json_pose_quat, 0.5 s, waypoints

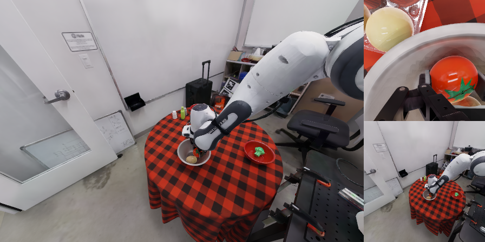R 638 87 25, 0 0 -100, -98 20 0, 56. Camera 364 440 643, 59 -51 -63, -68 -73 -5
{"arm": {"position": [0.638, 0.087, 0.025], "rotation": [0.001, 0.634, -0.774, 0.001], "gripper": 0.056}}

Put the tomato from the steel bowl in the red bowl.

{"arm": {"position": [0.637, 0.086, 0.070], "rotation": [-0.012, 0.633, -0.774, 0.008], "gripper": 0.015}}
